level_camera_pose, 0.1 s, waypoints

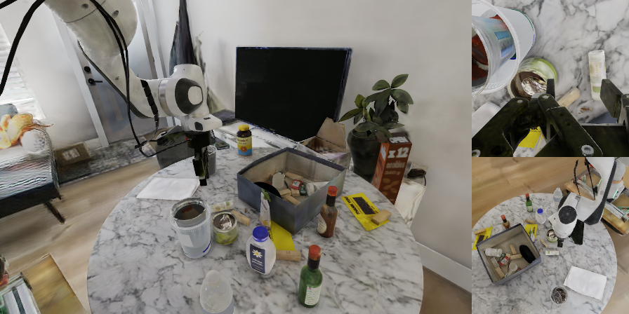R -128 412 622, 4 98 -18, 0 18 98, 50. Camera 578, -3 48 88, 100 6 0
R468603405504598482500518598050

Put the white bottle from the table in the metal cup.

R470613414503598479488521597050
